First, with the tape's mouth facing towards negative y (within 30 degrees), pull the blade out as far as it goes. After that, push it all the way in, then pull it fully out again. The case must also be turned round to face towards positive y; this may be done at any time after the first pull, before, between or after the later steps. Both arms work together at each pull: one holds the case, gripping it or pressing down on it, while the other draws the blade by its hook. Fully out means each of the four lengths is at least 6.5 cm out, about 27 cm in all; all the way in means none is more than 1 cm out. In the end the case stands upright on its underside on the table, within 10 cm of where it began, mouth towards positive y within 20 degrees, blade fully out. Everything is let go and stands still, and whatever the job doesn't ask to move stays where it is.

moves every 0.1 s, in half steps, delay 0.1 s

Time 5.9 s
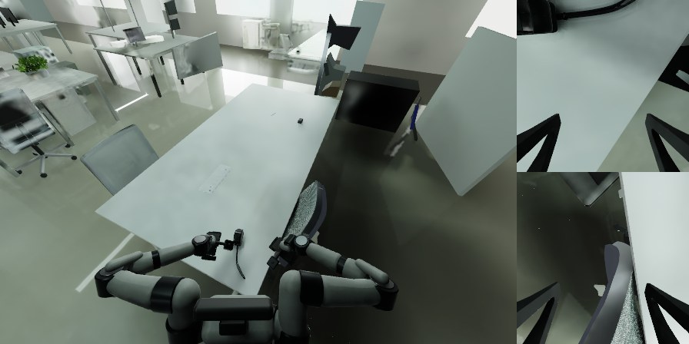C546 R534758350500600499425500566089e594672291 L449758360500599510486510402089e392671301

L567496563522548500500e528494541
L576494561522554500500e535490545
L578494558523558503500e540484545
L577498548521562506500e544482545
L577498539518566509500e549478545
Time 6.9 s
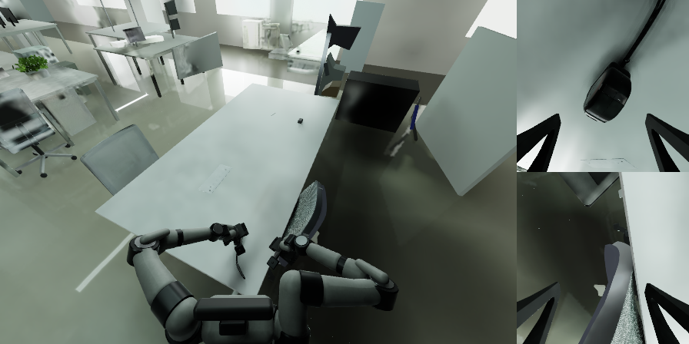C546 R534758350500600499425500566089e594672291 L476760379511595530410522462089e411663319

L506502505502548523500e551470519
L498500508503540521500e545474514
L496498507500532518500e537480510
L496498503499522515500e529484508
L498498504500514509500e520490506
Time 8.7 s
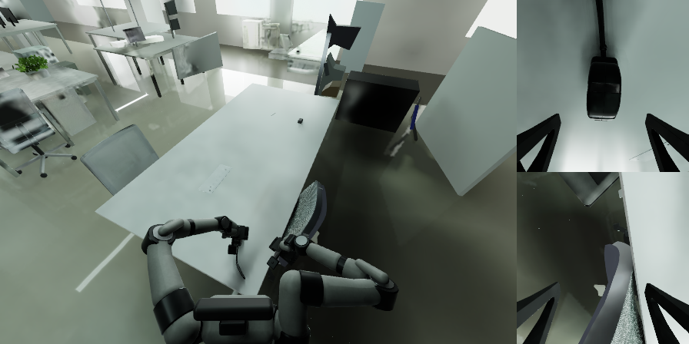C546 R534758350500600499425500566089e594671291 L475762382503596529401500510089e425656324

L503568504497508501474
Re494484504 L507558504497504501482
Re491482504 L507544504
R502494510 L506528505
R500494509 L503520504
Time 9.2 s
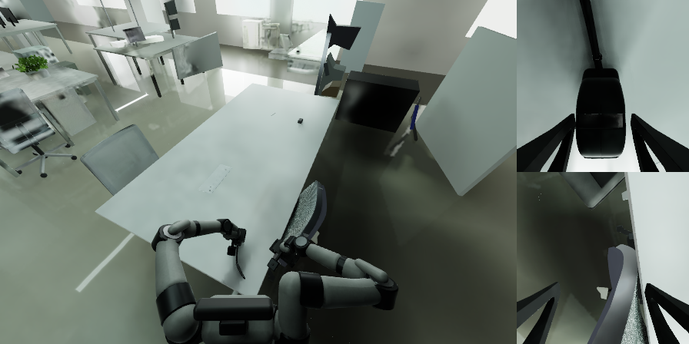C546 R535759348501600498425502566089e593670291 L475774384503596528401499516058e428664329

R498502495 L504510500501498498460
R498504495 L504504500501498498460
L502502501501498498460
L502502501501498498460
L502502501500498500460
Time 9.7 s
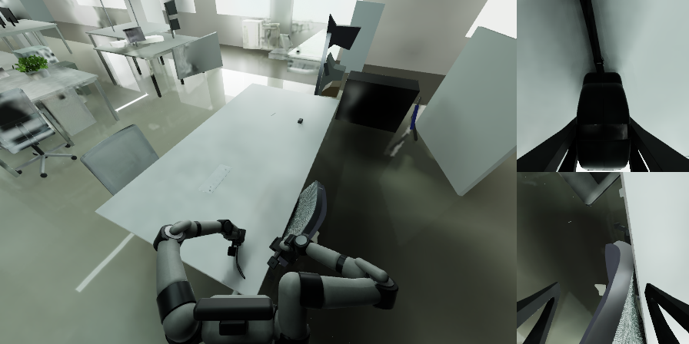C546 R535758350501600499425501566089e593669291 L475776384504596527401499516042e428665329

L500502500500498500460
L500492496500502500490
L497484492
R482500509496500503500 L497466479501510498490
R463502519493500505500e485512537 L490452470500514500490
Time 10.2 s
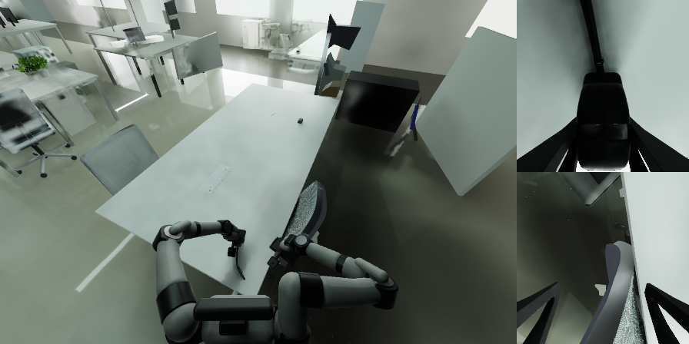C546 R534759350500600499425501566089e593670292 L475775382505596526402500518042e427664329

R443502527491500509492e480522553 L481458468503520499490
R435500534490500511492 L477474461504524500490
R432500533490500511500 L480488452500524500490
R435502534490500511487 L479492449500524500490
R432508524486502511487 L482486452503526499490
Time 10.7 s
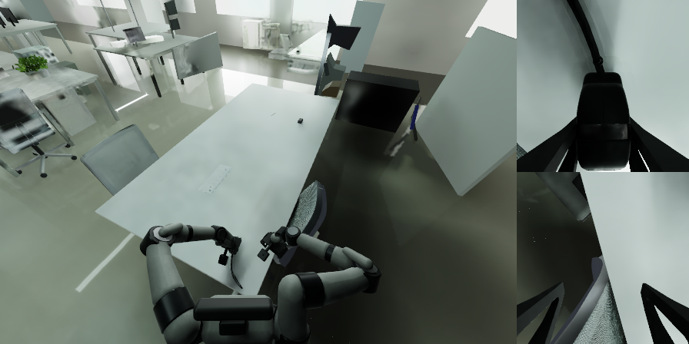C546 R522759356492599491425500566081e589676303 L471772370508597524406499534042e423657324

R436508524486502511494 L484484456504524497490
R433508522487500512486 L482490457504524497490
R431510521486500513486 L481492454503524499490
R430510518485502512493 L482492455503522499490e465494471
R431510517484502514490 L489492465503520499490e463500472
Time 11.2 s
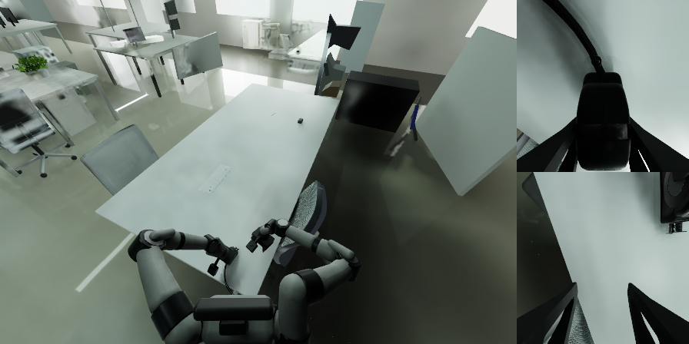C546 R504761362481596479425500567053e580688315 L465772355515596522418499557042e418653317

R429512516483500516490 L489494470501516498490
R433512513483500516495 L491496469499514497490
R429516507478500518500e451536531 L493494474498512499490
R431518503476502521500e447536529 L492492485502508501490e476504481
R456512502484502514500 L497490496503506499490e473510482
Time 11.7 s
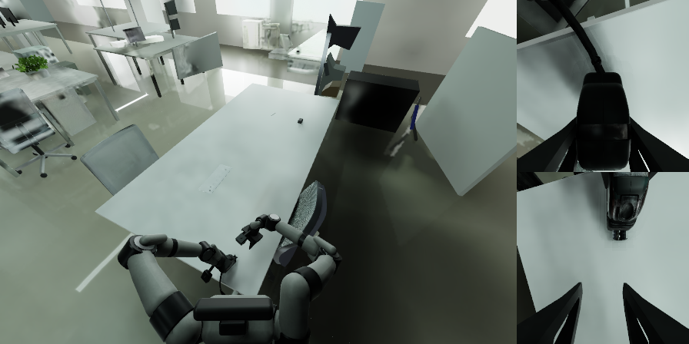C546 R487765366467587464427500568043e569699323 L462772347518596519426500567042e413653313

R471512496486500513500 L500492500
R478514495483500516500
R483526489488502510500 L503494504
R483532480495500502500e489508504 L503494504e486510493
R486526484e491498504 L503494504e484512492
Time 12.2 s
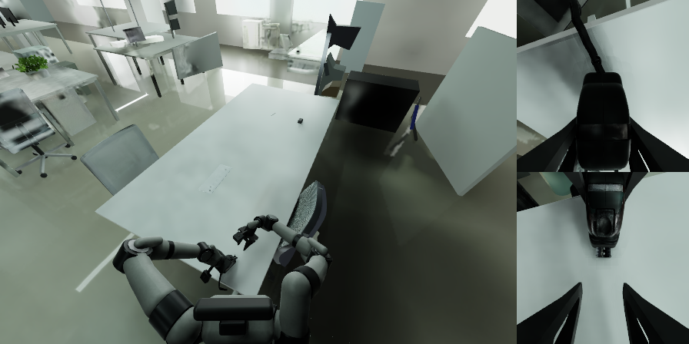C546 R480769365458579455427500569043e564705326 L462772346519596520427501568042e409654311

R490520488 L501496503
R496506500
R496508498
R496512495
R496514494
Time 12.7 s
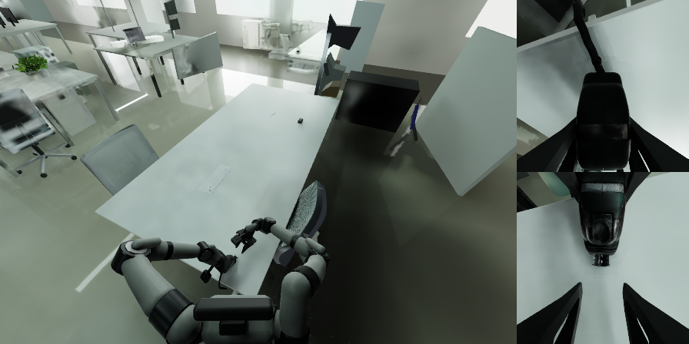C546 R478772363458579455427500568043e562706326 L462771346519596519427501568042e408655310

R497514492 Le487512495
R497516492 Le487512495
R497516492
R497516492e496498503 L498504495
R500512496e496496503
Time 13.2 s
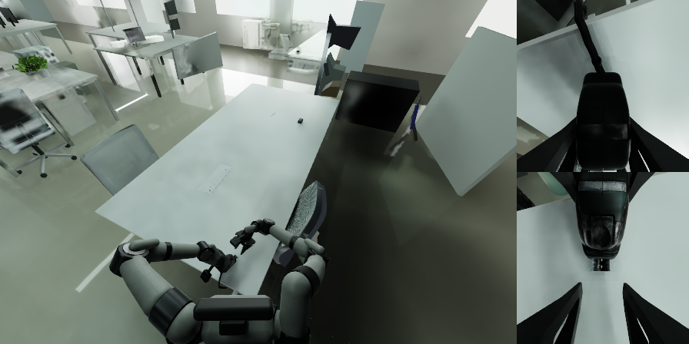C546 R476774362458579455427500568043e561706326 L462771346519596520427501568042e406656310

R503504499
R500496504
R499496502 L500498504
hold
hold
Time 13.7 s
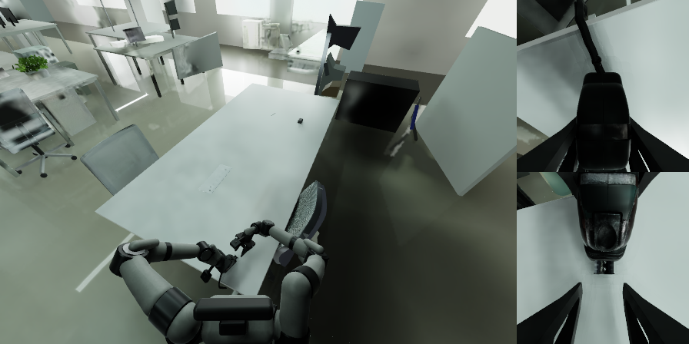C546 R477776361459579454427501568043e561706326 L463771346519596520427501568042e406657310

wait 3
R497508496
R494514495
R489514495500502500500
R491514495
R495516493
R496516494
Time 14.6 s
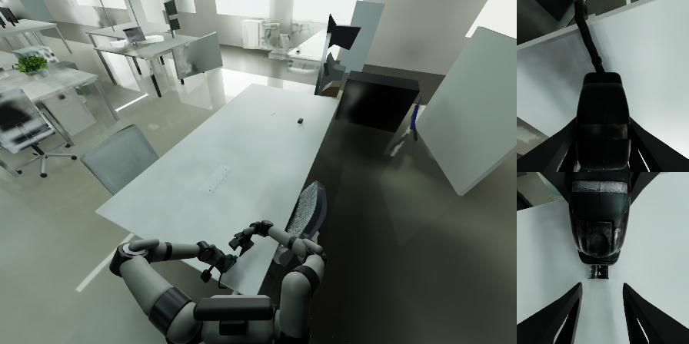C546 R475776361458579455427499568043e560707326 L463771346519596520427501568042e406657310

R497516492
R497518492500502500500
R497518492
R500516491
R501512494
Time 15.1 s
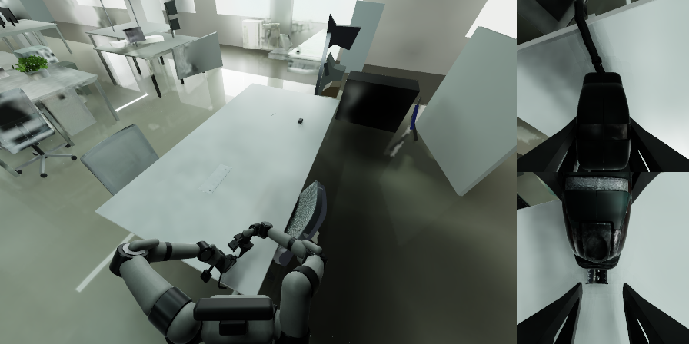C546 R474778360457578456427499569043e560708326 L463771346519596520427501568042e406657310

R500510496
R500510496
R500510496
R502506496
hold
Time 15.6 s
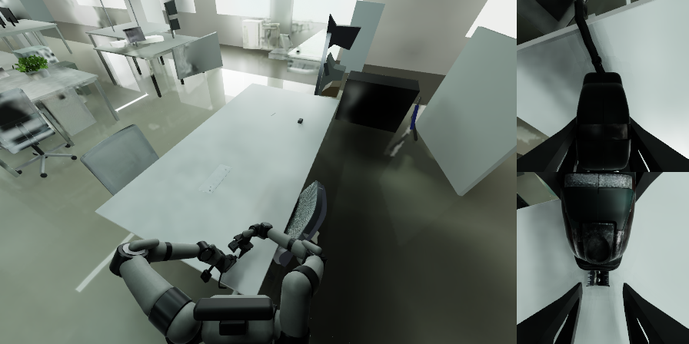C546 R474779360457578455427499569043e560708326 L463771346519596520427501568042e406657310

hold
hold
R500502500500502500473
R500502500500502500473
R498500499500500500486
R500498500500500500494
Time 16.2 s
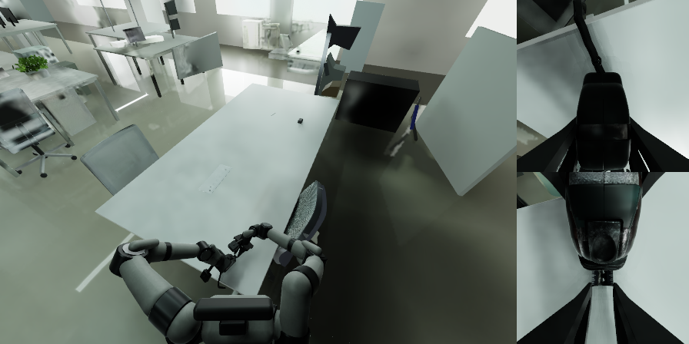C546 R474780360457579456428500569022e560708326 L462771347518596521427499568042e406657310

R500498500500500500494 L504500497
R500498500500500500494
R519498521505500496504
R538500540506500492500
R552500556514500487500
R563502566519500480500
R563500561519500480500
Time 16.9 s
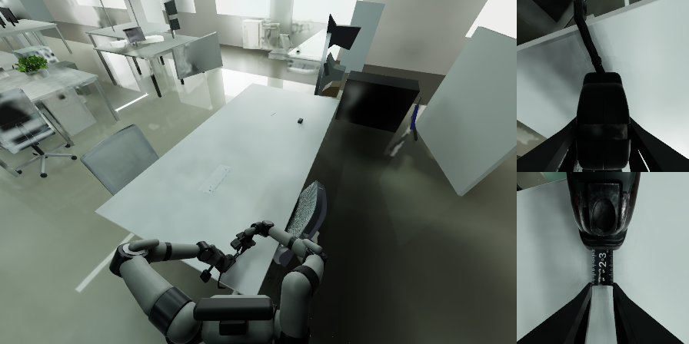C546 R479780365461583459427500569022e560706327 L462771347518596520427500568042e406657310

R563500561519502480500
R565500562521502481500
R564498564521500481500
R566498565518500482500
R564496564518502482500
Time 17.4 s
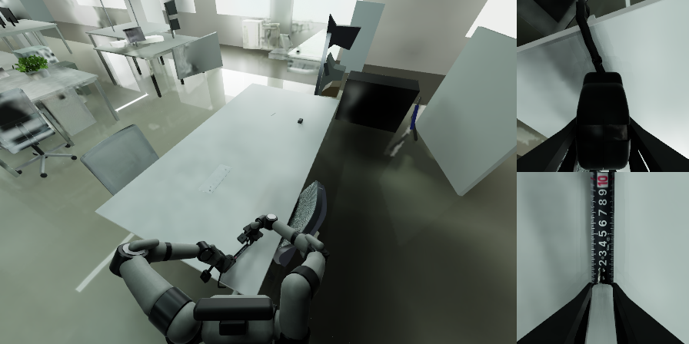C546 R492780379475593473427501569022e561701328 L462771346519596520427500568042e406657310

R560496559518502482500
R558496559518500482500
R561496560521500481500
R560496559520500483500
R560496559518502482500
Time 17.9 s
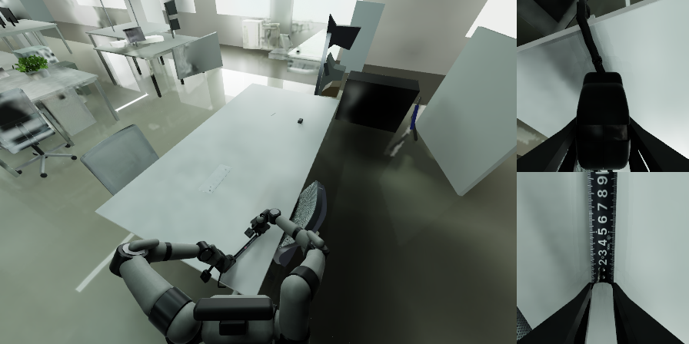C546 R504780391488598487427501569022e560697330 L462771346519596520427500568042e406657310

R562496559518502482500
R554496552517500484500 Le493506496
R552496549514500487500 Le493506496
R547494549513500488500
R536494536508500493500
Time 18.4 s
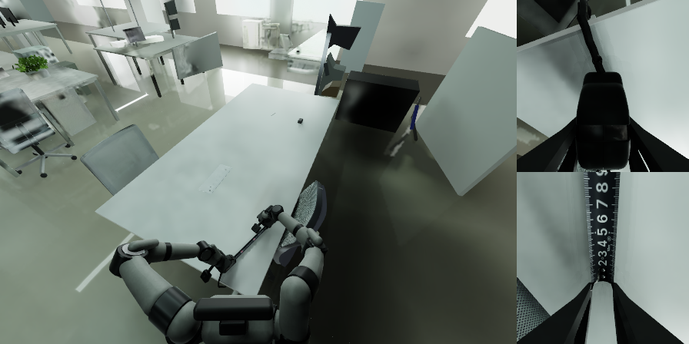C546 R517781405502600502428500569022e558695331 L462771346519596519427501569042e406657310

R521494524
R519492516 L497502496
R520494513 L496502494
R499494488497502501500 L496504494
R480494469494502504500 L496504495
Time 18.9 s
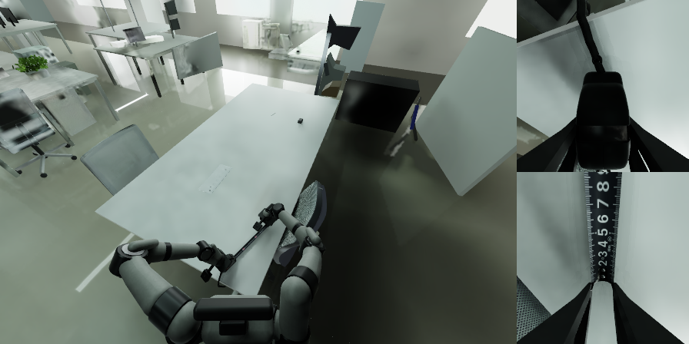C546 R518781408503600503427500568022e556696332 L463771347519596520427500568042e406657310

R463494454487502512500 L496504494
R448498444483500516500e517516488 L496504495
R445496445482500518500e514518489 L496502498
R465500460487500512500
R466498465487500512500
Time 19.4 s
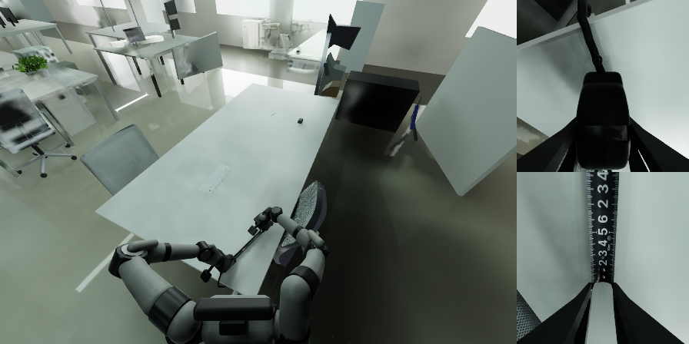C546 R509780397493600493427500569022e560697330 L462771346519596520427500569042e405658309

R456496455483500516500
R444498442481500520500
R462498460489500512500
R461496462489500512500
R450494452483498516500
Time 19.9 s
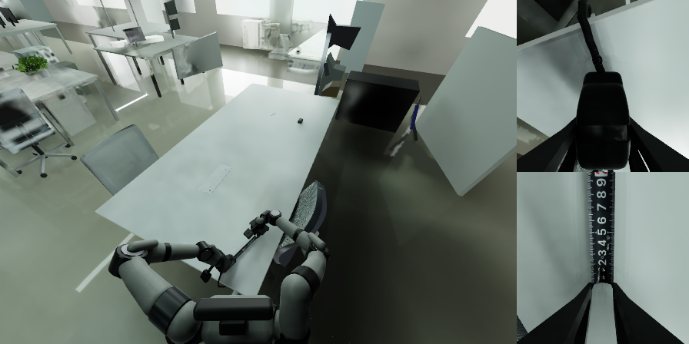C546 R501780387483597483429500570022e561700328 L462771346519596520427500569042e405658309

R440496442479498519500
R458496459486498513500
R455496457486498513500
R446496448484498519500
R435496438480498521500
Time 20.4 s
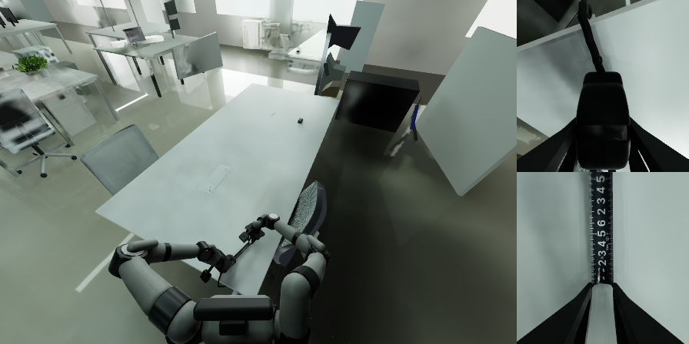C546 R491780377472591471429500570022e562703327 L462771346519596520427500569042e405658309

R453496456486498513500
R453496456486498513500
R444494447484498519500
R434494435480498521500
R437496439488496514500
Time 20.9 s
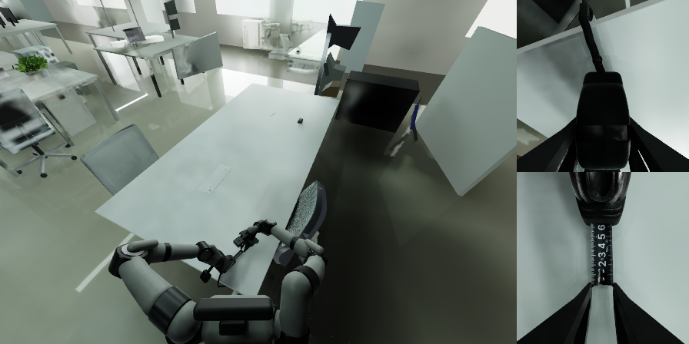C546 R481780366461583460429501571022e561707326 L462771346519596519427500569042e405658309

R441496443495498506500
R455496457 L501498503
R470496471 L503498504
R484496487 L503498504
R488496492
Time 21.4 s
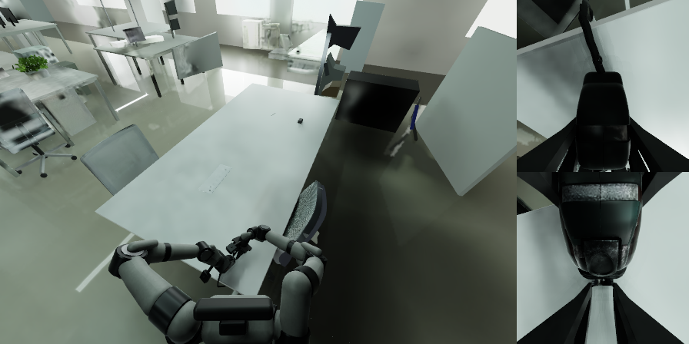C546 R472780357458580456429501570022e560710325 L462771346518596519427500568042e405658309

R511496514
R531496536
R549498550506498496500 L501498503502500501505
R556498558513500488500
R563502561518500482500 L498502495
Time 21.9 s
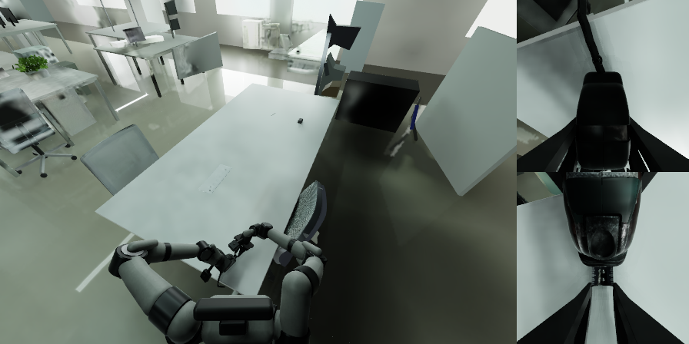C546 R475780361458580457428500569022e560709326 L462771347519596521427500568042e405658309

R552502549514502485500 L498502495
R551502546513502484500 L496502494496500503500
R556500553515500483500 L496502494493500505500
R567500563519500480500 L498502499492500507500
R547494549514500487500 L501500503495500506500
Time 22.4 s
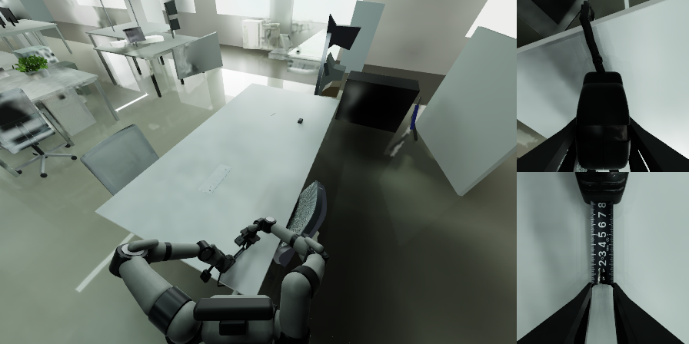C546 R486781373469589467428500569022e561705327 L462771346517597518427500568042e406657310

R546492550515500488500 L498502499491500509500
R551492558517500484500 L494504495484500514500
R560488567520502483500 L491506495482500518500
R543484553515502488500 L490506497488500514500
R542486550515500488500 L490506497486500515500
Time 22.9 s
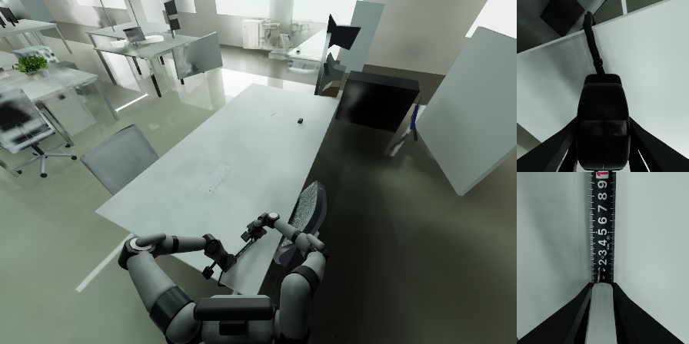C546 R498782384481596478428502569022e561701328 L463770347510599509427501569042e410658315

R552490560519500485500 L488508494481500520500
R559488568522500484500 L490506497480500521500
R544486550515502488500 L490506497486500515500
R543488549514502487500 L489508495486500515500
R546488555516500486500 L488506492482498518500
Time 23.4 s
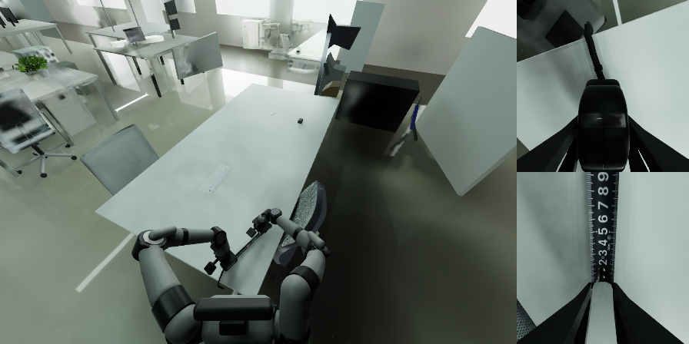C546 R508782394493599491428501569022e560698330 L463770347497600497427500569042e417659321

R552488556516500486500 L489506495482500518500
R544488545513502488500 L491506495486500513500
R536488539511502492500 L488506492489500512500
R527488534508500493500 L488506492490500511500
R528488532507500495500 L488506492491500509500
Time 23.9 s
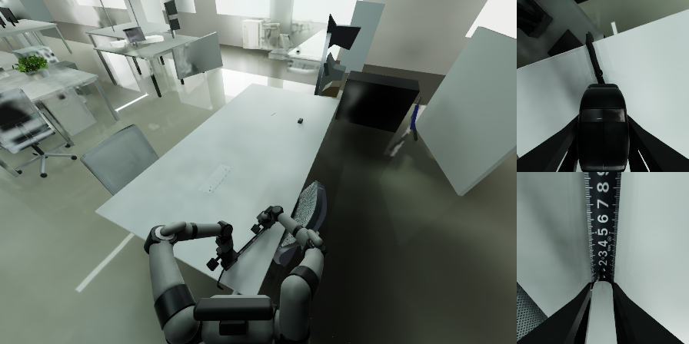C546 R516782403501600500428501569022e558697331 L463770347487598487428500569042e424660326

R523488525506500496500 L488506492492498507500
R520486522505500496500 L488506492492498507500
R519486521 L488506494493500505500
R517488520 L488506494495500504500
R514488516 L488506492495500504490
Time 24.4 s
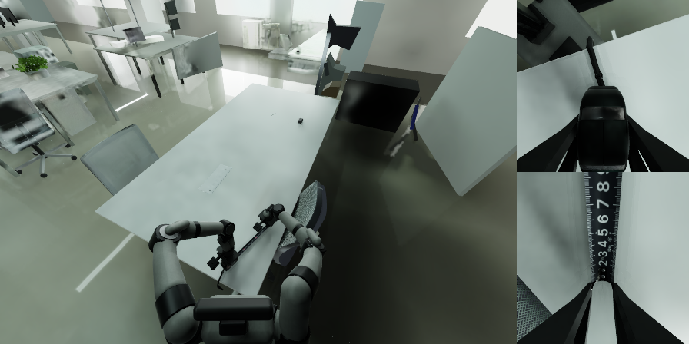C546 R519781407504600503427501569022e557697332 L463770347484597484427500569042e426661327

R514488516 L490504493
R516488517 L491504495
R518488518 L493504496
R512488515 L495502497
R513488514 L495502497
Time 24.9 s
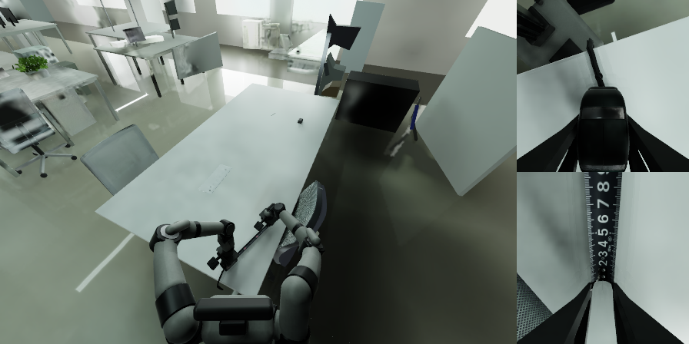C546 R520782409504600502427501569022e556697332 L462770347483597483427500569042e427662328

R514488512 L495502497
R516488513 L495502497
R517488511 L497500496
R517488511
R517490511
R515488510
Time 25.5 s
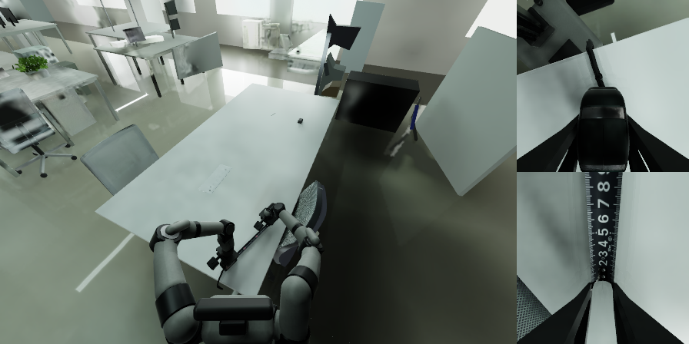C546 R520781409503600502427501568022e555697333 L462770347483597483427500569042e427662328

R517488511
R515490510
R517490511
R515490510504502497519
R517490511504502497519
R512490508503502499512
R495496502 L510498507
R491502495 L511498505
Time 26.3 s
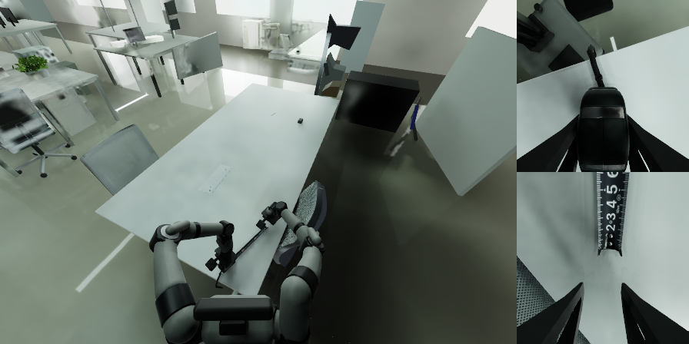C546 R524780410506600504428501569039e556696332 L460771345481596481428499569042e427662328

R493502496 L511498505
R495502497 L506498505
R497472501 L504498505
R501440503 L504500502
R504444506
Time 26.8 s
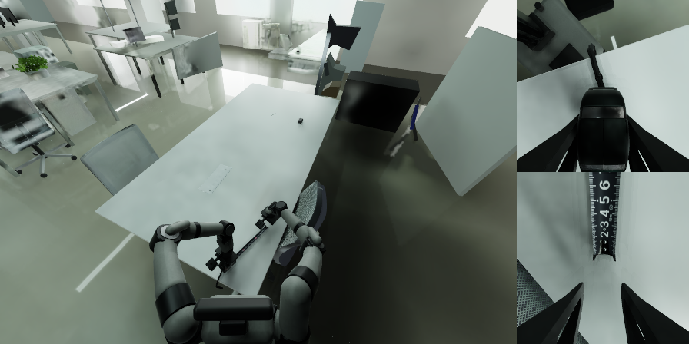C546 R522777410503600504428499569039e557695332 L461771345481596481428500569042e427662328

R515446501498498499518 L501500503500496500490
R516442486495496502518 L501500503500494500490
R514454489497496501510
R523450489498496499526 L499498506502488501490
R529448474495494502525 L500496509502480501490
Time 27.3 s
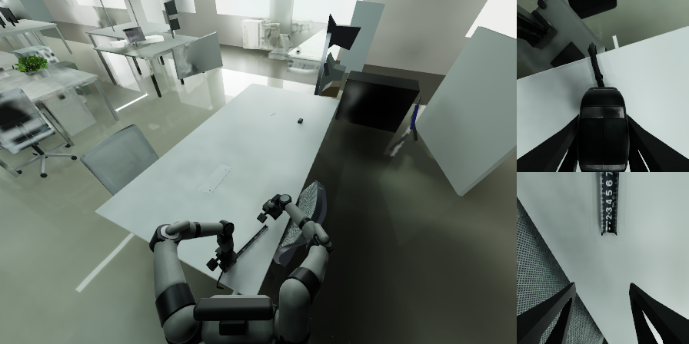C546 R525763411502600504427498569062e562687331 L462771345483597480425501566042e427662328

R525462477496496500513 L495496511501484503490
R531468484498498499509 L493492514501476503490
R526472475496496500508 L497490514501466503490
R522476475496494500506 L499492520501460503490
R524478483 L495494522501460503490
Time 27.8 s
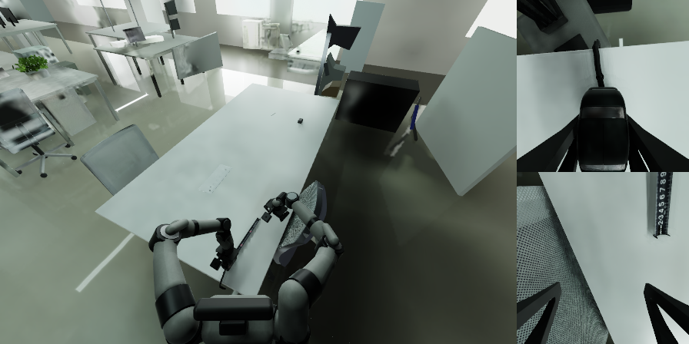C546 R529754406499600501425498567088e569682327 L464770347489596476412501547042e427661327

R513490488 L496498521502460501490
R505498491 L497498519501458503490
R501502494e495486502 L497498519501458503490
R499502493e495484502 L496498521501460503490
L496500521501460503490
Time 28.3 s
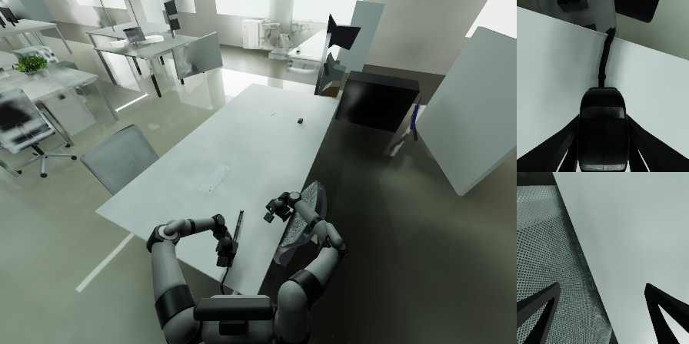C546 R532752404500600500425500566089e570679325 L465769351498596473401501512042e425660326

R502496501 L496500521501458503490
L497500519501458503490
L495498518499460502490
L498498517499460502490
L501500516499460502490
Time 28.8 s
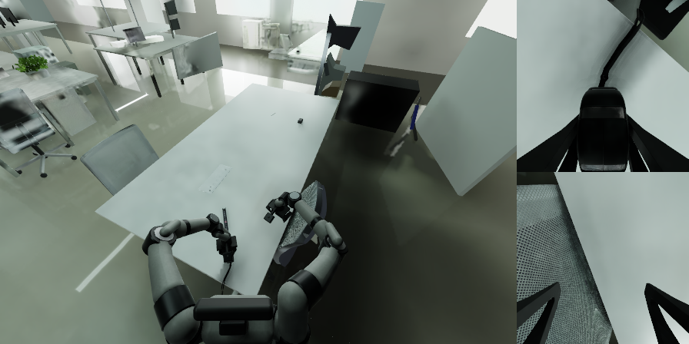C546 R532752404500600500425500566089e570679325 L466769357506597475403500475042e423660325

L503500513499462502490
L503500513498460499490
L503500513498460499490
L502500514499460502490
L506500514498460499490
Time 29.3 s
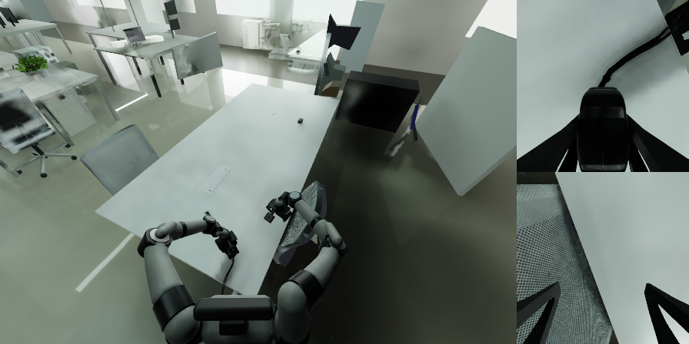C546 R532752404500600500425500566089e570678325 L466769362514597480419500442042e420659323

Re495490502 L508498515498462499490
Re494490504 L507498517500460500490
R496498503 L507498517500460500490
R494496504 L509498518499460497490
L508498520499460497490
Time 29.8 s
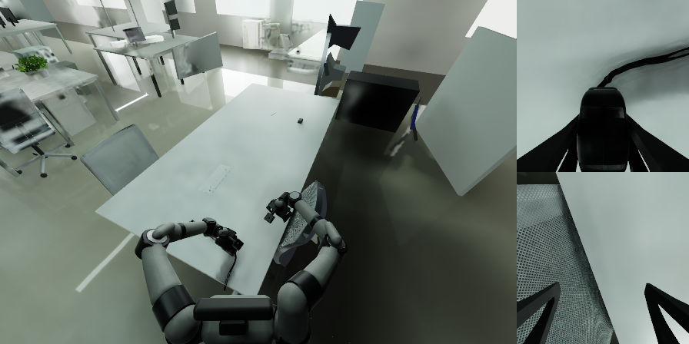C546 R532752403500600500425501566089e570677326 L467770367520597485445498417042e418659322

L506500519501460498490
L509500518501462498490
L509498518501462498490
L508498520501460498490
L505498521501460498490
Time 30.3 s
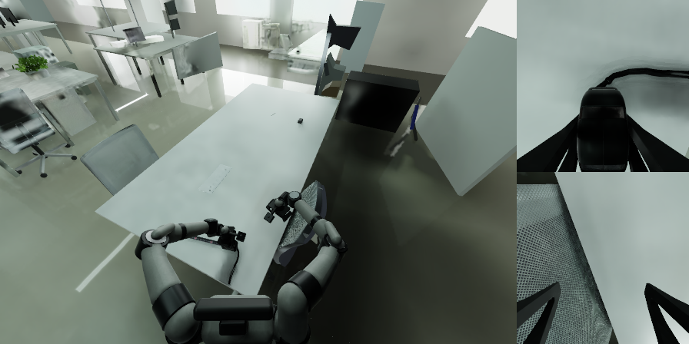C546 R532752404500600500425500566089e569677326 L468770372524597494478499402042e418661322

L506500519501460498490
L504500518499460497490
L506500519498462499490
L503500520500462500490
L505500521500460500490
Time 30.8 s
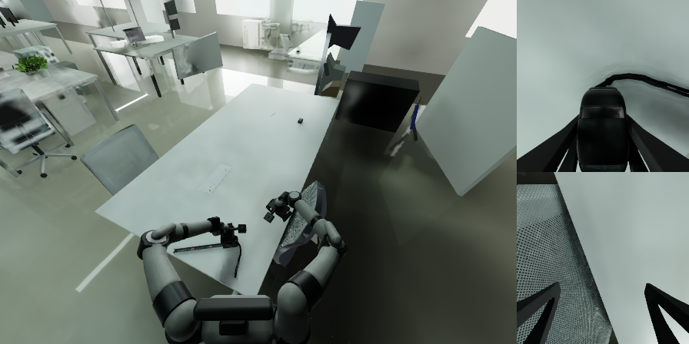C546 R532752404500600500425500566089e569677326 L469769377525597503515499401042e417664324

L505500521501460498490
L504502522500462500490
L503502521500460500490
L503502521500460500490
L505502521500462500490
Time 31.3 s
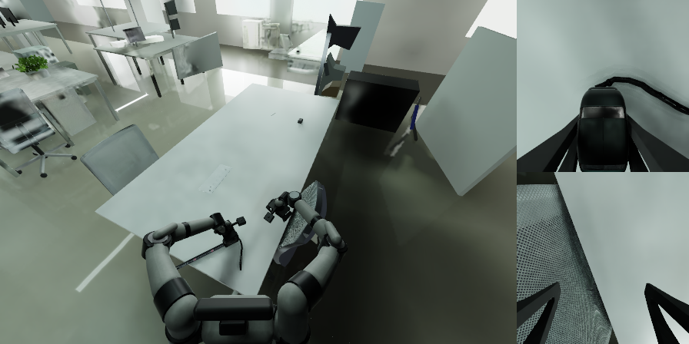C546 R532752404500600500425500566089e569677326 L469769383522597512550499413042e417669326

L503502521500462500490
L503502520500460500490
L503502520500460500490
L503508515500466500490e520508513
L504512513500474500490e523500512
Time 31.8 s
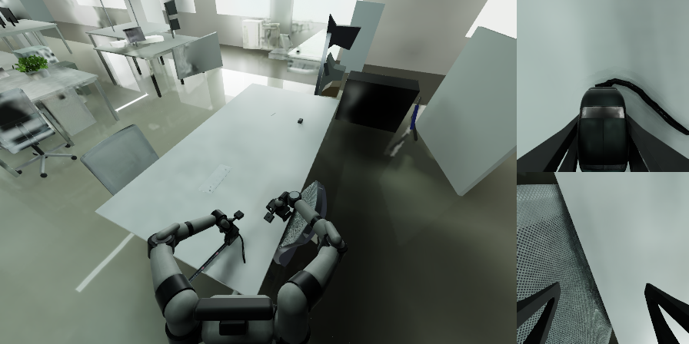C546 R532752404500600500425500566089e569677326 L468770388516597519577499437042e418675328

L505508516502480501490
L506500514503488499490
L506504510503492499490
L504506509503490499490e523484507
L506506510503488499490e529480508
